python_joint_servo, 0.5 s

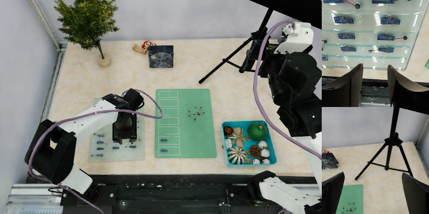R joints 21 56 78 -28 24 4, 315 -265 424, 99 -7 -11, -8 -100 -4, 86. L joints -33 88 56 -53 -6 -36, 200 173 59, 10 5 -99, 6 -100 -4, 40. Camera -155 16 959, 49 2 -87, 0 -100 -2
right.servo_j([0.358, 0.981, 1.363, -0.481, 0.424, 0.075])
right.gripper.move(0.086)
left.servo_j([-0.574, 1.538, 0.972, -0.931, -0.105, -0.631])
left.gripper.move(0.040)

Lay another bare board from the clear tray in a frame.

left.servo_j([-0.379, 1.391, 0.824, -0.879, -0.061, -0.417])
left.gripper.move(0.039)
